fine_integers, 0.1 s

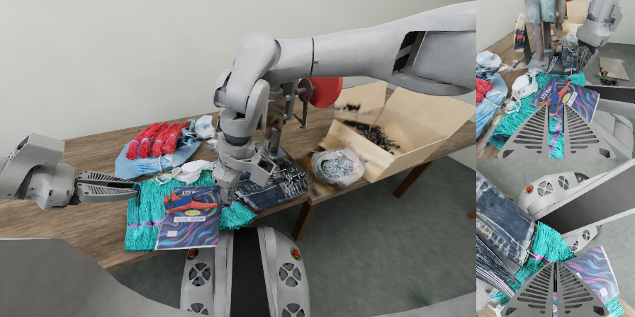R 119 57 57, 5 12 -99, -89 45 0, 2. L 88 310 145, 40 -65 -65, -85 -53 0, 26. Base. Camera -228 25 532, 75 0 -67, 0 -100 0
11873,5706,5746,-15944,25772,1090,168,8761,30994,14452,22127,-12227,10241,2629,0,0,0

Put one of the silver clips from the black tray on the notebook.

9863,10326,4860,-17627,24511,1420,0,8759,30995,14443,22141,-12229,10248,2799,-2,-1,-1
